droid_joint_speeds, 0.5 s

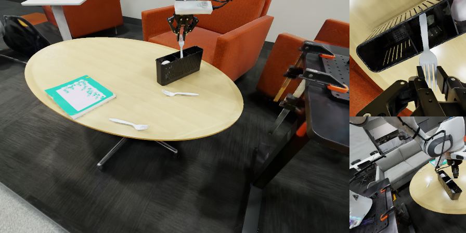R joints 12 56 -22 -95 24 155 29, 686 -128 169, 12 -14 -98, 77 64 0, 23. Camera 359 611 454, 30 -65 -70, -89 -45 3

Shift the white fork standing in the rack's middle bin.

[-0.02, 0.11, -0.01, 0.09, 0.08, -0.08, 0.23, 1.00]
